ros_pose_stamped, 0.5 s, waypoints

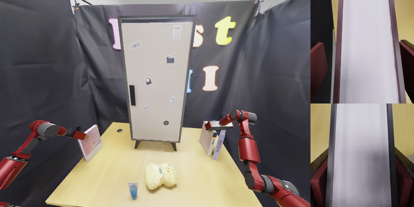R 767 -449 214, 56 3 -83, 5 -100 0, 30. L 684 523 217, 62 -17 -77, -26 -97 0, 53. Base. Camera 82 2 755, 91 0 -41, 0 -100 1
right_pose: {position: {x: 0.7668, y: -0.4491, z: 0.2144}, orientation: {x: -0.956, y: -0.025, z: -0.292, w: 0.005}}
right_gripper: {position: 0.0297}
left_pose: {position: {x: 0.6842, y: 0.5226, z: 0.2169}, orientation: {x: 0.933, y: -0.122, z: 0.336, w: 0.045}}
left_gripper: {position: 0.0530}
base: {forward: 0.0000, left: 0.0000, turn_left: 0.000}

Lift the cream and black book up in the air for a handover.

right_pose: {position: {x: 0.7648, y: -0.4491, z: 0.2204}, orientation: {x: -0.956, y: -0.027, z: -0.292, w: 0.005}}
right_gripper: {position: 0.0003}
left_pose: {position: {x: 0.6842, y: 0.5206, z: 0.2249}, orientation: {x: 0.934, y: -0.126, z: 0.332, w: 0.045}}
left_gripper: {position: 0.0636}
base: {forward: 0.0000, left: -0.0003, turn_left: 0.001}
